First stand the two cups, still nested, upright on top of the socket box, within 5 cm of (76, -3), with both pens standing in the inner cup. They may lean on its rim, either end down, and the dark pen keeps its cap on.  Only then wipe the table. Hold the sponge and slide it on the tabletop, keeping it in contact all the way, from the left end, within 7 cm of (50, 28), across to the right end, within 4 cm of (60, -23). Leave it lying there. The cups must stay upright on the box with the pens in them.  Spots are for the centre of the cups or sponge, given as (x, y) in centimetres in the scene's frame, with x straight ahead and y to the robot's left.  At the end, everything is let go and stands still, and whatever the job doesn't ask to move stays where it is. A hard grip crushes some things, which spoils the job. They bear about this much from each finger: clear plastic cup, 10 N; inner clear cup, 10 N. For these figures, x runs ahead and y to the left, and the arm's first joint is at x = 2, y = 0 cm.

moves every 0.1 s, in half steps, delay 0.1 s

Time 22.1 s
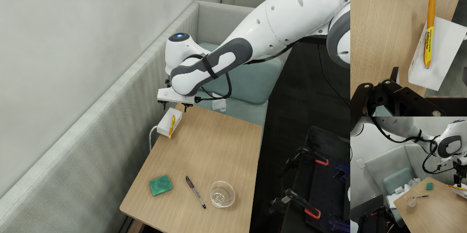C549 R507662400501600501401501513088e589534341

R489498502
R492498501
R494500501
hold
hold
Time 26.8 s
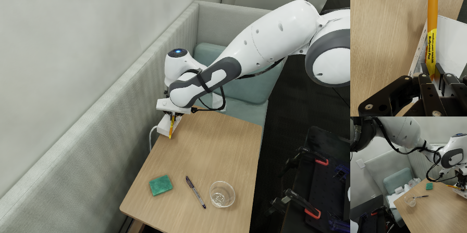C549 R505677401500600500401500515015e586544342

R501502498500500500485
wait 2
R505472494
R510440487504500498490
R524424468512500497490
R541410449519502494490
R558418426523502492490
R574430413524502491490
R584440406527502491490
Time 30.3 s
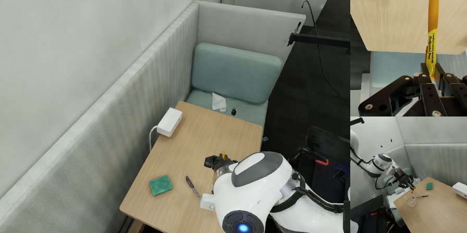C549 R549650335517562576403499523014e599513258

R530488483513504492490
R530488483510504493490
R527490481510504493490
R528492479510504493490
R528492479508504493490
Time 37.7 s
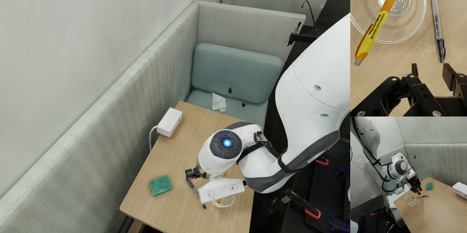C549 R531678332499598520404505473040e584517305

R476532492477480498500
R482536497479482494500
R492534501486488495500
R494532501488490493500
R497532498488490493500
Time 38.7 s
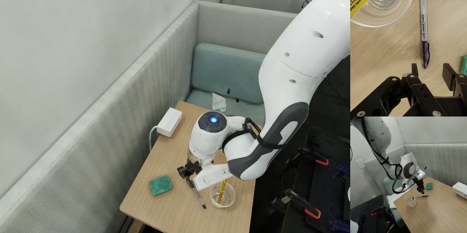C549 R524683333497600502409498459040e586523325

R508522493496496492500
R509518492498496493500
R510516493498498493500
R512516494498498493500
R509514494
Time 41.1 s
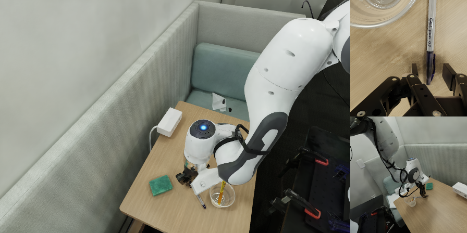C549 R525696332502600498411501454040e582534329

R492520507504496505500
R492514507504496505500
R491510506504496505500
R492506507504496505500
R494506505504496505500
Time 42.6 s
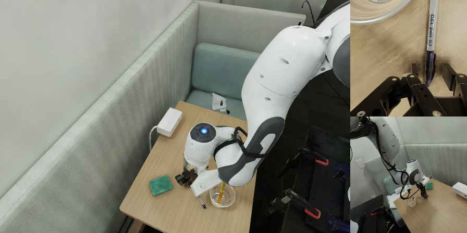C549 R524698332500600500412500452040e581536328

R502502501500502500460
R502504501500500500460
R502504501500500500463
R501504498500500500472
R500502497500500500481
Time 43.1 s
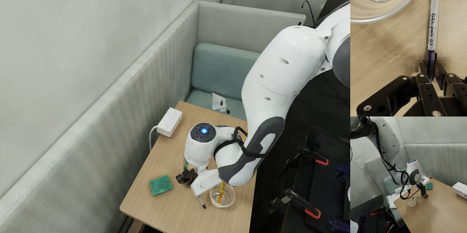C549 R524698333500600500412500452011e581536328

R500502497500500500489
R500502497500500500490
R500502500500500500490
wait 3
R502468497503502500490
R504434495
R510402487513508502490
R521374478522514501490
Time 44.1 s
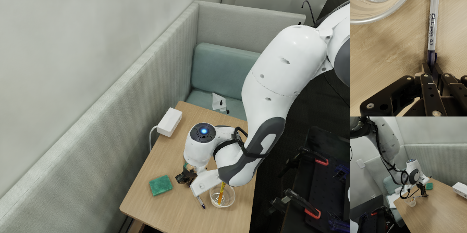C549 R522695332499600502411500454010e581532324

R533374470527518501490
R541382463527518501490
R547386461532522501490
R557388465534526501490
R561390469538528503490
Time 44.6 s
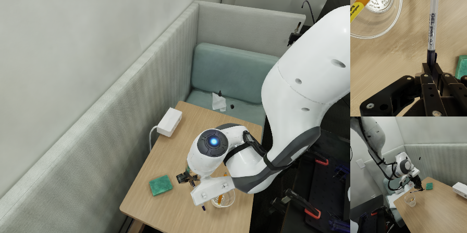C549 R524677327497598522407505465010e584518303

R567390471539530502490
R574394476542532501490
R576400480542534501490
R580410488542534501490
R582420494540534500490
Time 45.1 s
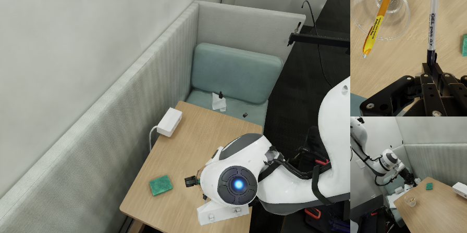C549 R532660322500586550401508487010e594508277

R589432505540532500490
R592440512540532500490
R596452522540532500490
R596462525539530502490
R576472522528522499490
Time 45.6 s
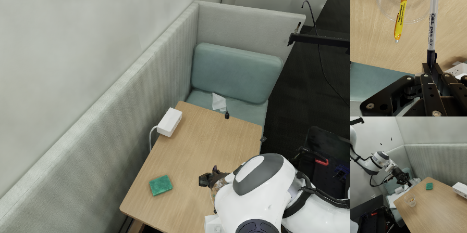C549 R545651323509571570400505508010e601506266

R569480525526520499490
R563484525524518498490
R561486526522518497490
R557488521521516496490
R548490513514512495490
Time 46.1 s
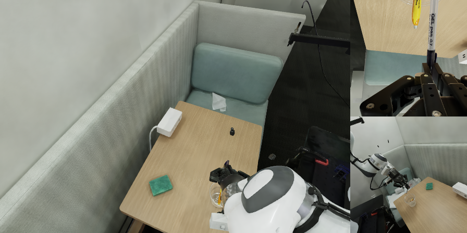C549 R551649327514562577401501517010e602507261

R544492511512512494490
R544492511511512496490e511510473
R546492509511512496490e511512468
R547492508512512494490
R548494506512512494490
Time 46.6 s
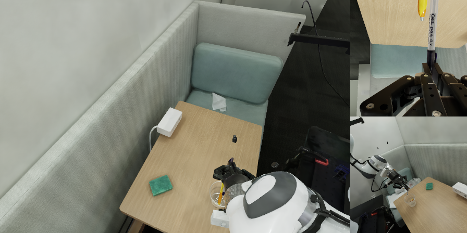C549 R555648328516556581402498521010e603510257

R545494507510512493490
R538494506506510492490
R531494506503508492490e506502489
R528494503500508493490e506500492
R526496502500506493490
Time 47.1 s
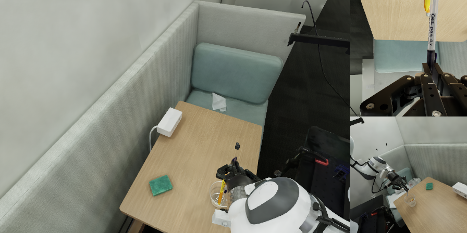C549 R556648329518553583403496523010e604511254

R527498501499504492490
R524498501499504492490
R519498502499502494490
R510498500
R506498499
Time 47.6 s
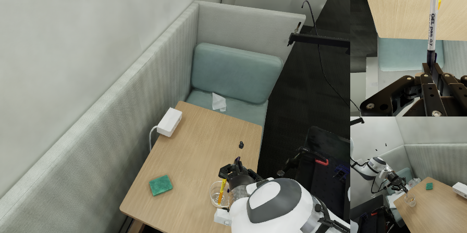C549 R560648329521553582403500525010e604512253

hold
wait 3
R500520497497500500490
R500540497494500501490
R500566497490500503490
R498588499488500503490
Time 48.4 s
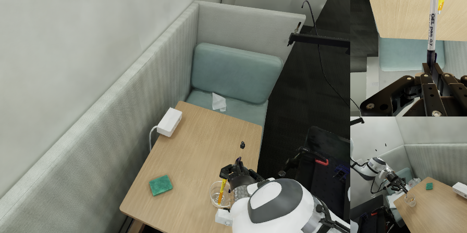C549 R560649329521554582403500525010e604513252

R495578504490500503490e467558477
R494576505493500502490e468562476
R488572503493498502490
R484570501493498502490
R484562501493498502490
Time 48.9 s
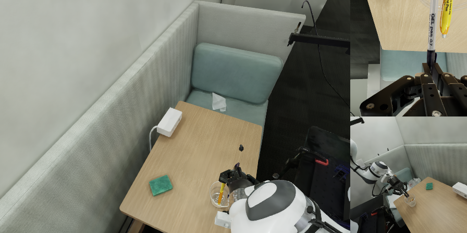C549 R562660329521558579403500526010e600520250

R486558502493498502490e475550486
R486552502493498502490e480546487
R489548502
R489546502
R489544502
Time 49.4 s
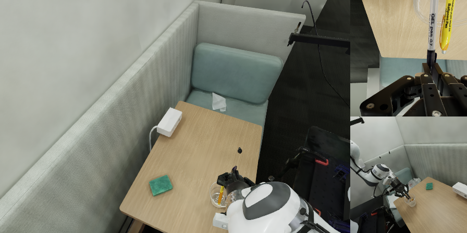C549 R561665329521559578403500526010e598524248

R488546499496498502490
R490542500
R490538500
R492532501
R492530501
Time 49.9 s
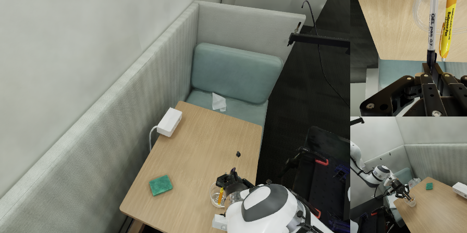C549 R561667329520559578403500525010e597527247

R493528500
R493528500
R494524501
R496516502
R497508500
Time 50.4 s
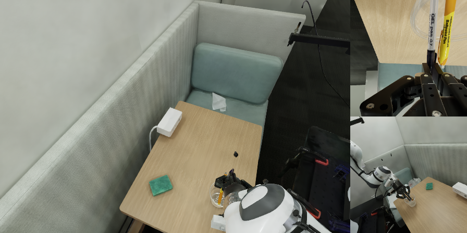C549 R560671329520561577403500525010e596528248

hold
hold
hold
R501496498
R503496500
R503496500
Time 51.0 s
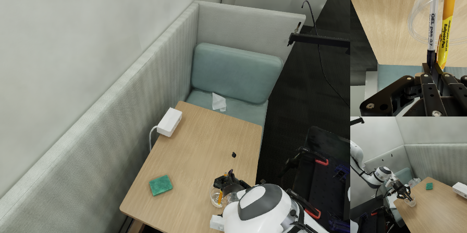C549 R560671329520561577403500525010e595529248

R503496500
R503496500
R503496500
R503496500
R503496500498500499530
R503496500498500499530
R503496500498500499528
R503496500498500499520
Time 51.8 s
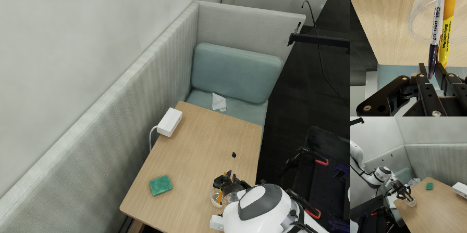C549 R560671329520561577403500525033e595529248

R501496498498500499512
R501496498
R501496498
hold
hold
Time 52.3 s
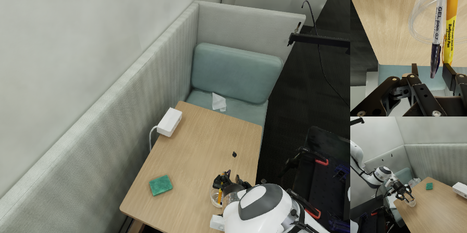C549 R560671329520561576403500526040e595529248

hold
hold
hold
hold
R494472491500496497500
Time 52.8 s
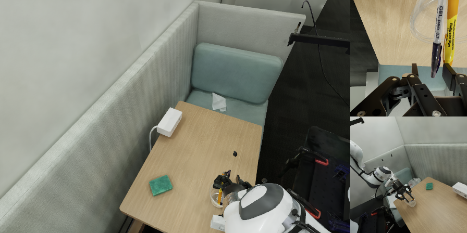C549 R560671329520562576403501525040e597526248

R491444478498492496500
R488440466491482488500
R489444459487472480500
R494464458485466474500
R495478464482462471500
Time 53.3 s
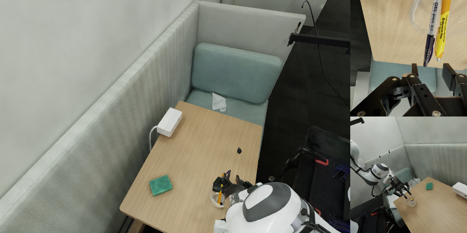C549 R557663323515565574401511510040e600520250

R496492472483464472489
R495502474484466475489
R492510474482466477492
R492516474482466477500
R489520472481464476500
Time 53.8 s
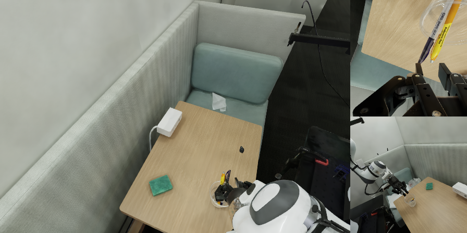C549 R556663319510570571404526489029e601515254

R489520469478462473500
R489520469476460472500
R489518469477460470500
R489518469477460470500
R488518466477460470500
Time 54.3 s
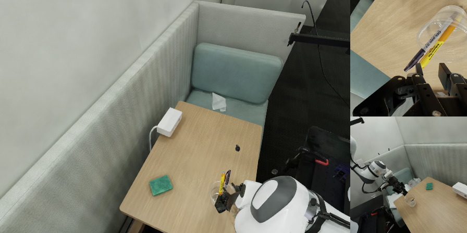C549 R554666314507577564416539462029e599512259

R487518465476460472500
R485518466476460472500
R484518468479458472500
R483518470479458472500
R481518468479458472500
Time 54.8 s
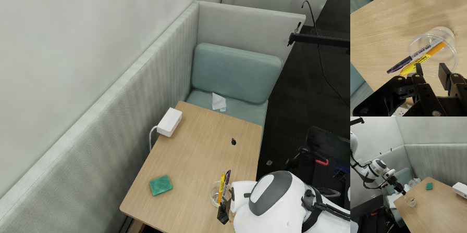C549 R552668308507584554438546437029e597509267

R480520470479460474500
R482516477484470481500
R484516481488474483500
R486516479489476484500
R487518478488476483500
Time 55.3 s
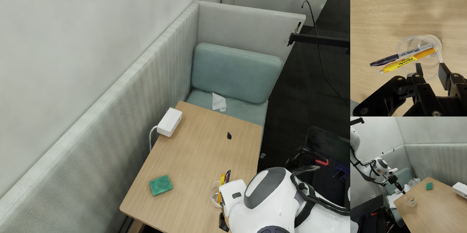C549 R550670304508588547460546421029e594508273

R490516483490482487500
R492516484491482486500
R492516481489482484500
R493516482492486487500
R494512488494492491500
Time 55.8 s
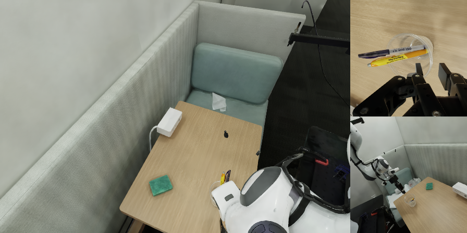C549 R549671301509590542475543413029e593509277

R498510493499498494500
R501510496
R502510494
R502510494
R502508497
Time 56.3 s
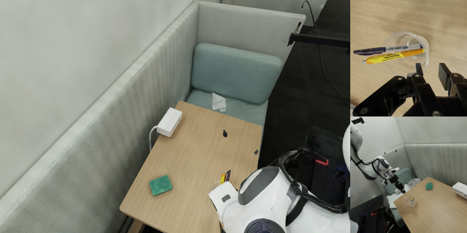C549 R548672300510591541477542412029e592509279

R500508500
R500508503
R499508504
R500508503
R499506502
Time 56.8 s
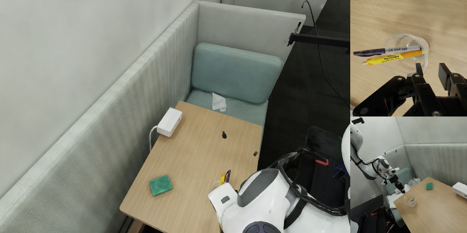C549 R549672301511590542477543413029e592509279

R500504500
hold
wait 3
R500518507
R501536516
R499536514
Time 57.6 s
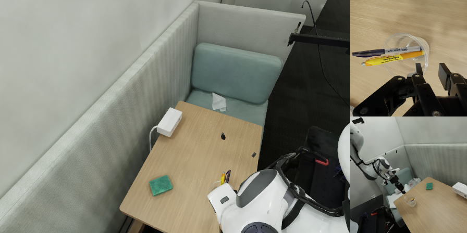C549 R549674301512590542477544413029e591511278

R498544519
R496544519
R496542519
R494532515
R494528515
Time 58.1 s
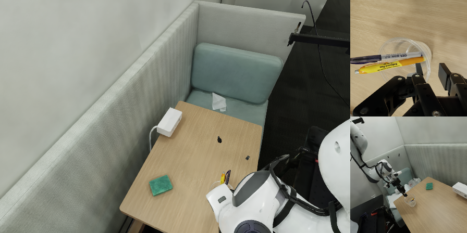C549 R550681304513590542478544413029e587516277

R493522512498498506500
R493522512498498506500
R495522514
R495522514
R495522514
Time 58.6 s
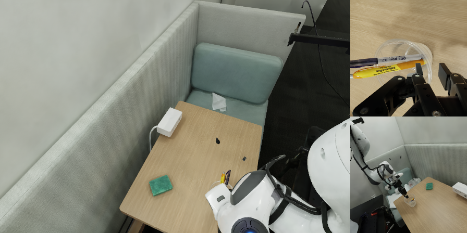C549 R550684306513590542478544413029e585519277

R494516511
R492510507
R492506507
R492504504
R492502504
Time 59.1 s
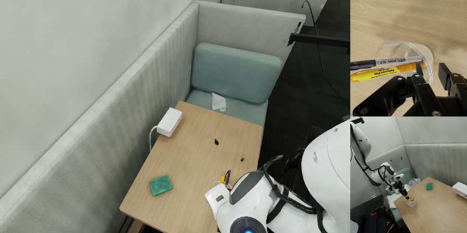C549 R550686306513590542478544413029e584521276

R494502505
R496502505
hold
hold
hold
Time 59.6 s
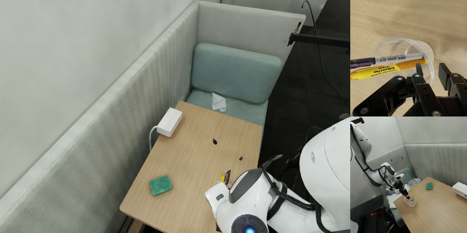C549 R549686307511590542477543413029e584521277

hold
hold
R501498498500500500479
R501498498500500500479
R503498500500500500482
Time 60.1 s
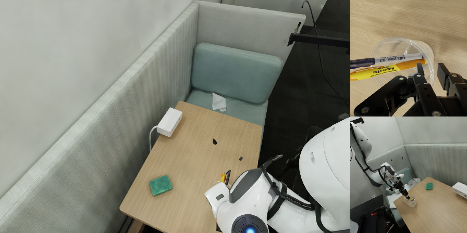C549 R549686307511590542477543413013e584521277

R503498500500500500491
hold
hold
hold
hold
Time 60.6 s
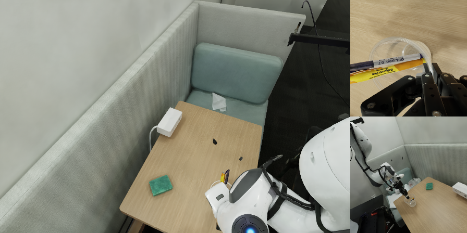C549 R550686307511590542477543413008e584520277

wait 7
R495470504
R494442505
R485414524
R479394542
R473400562
R470414575
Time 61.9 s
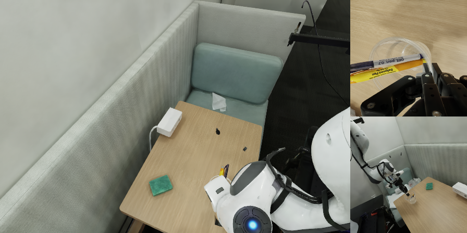C549 R544674312508590542476543413008e588513281

R481440561498500493500
R480458563498500493500
R476468565498500493500
R467472573498500493500
R457472580
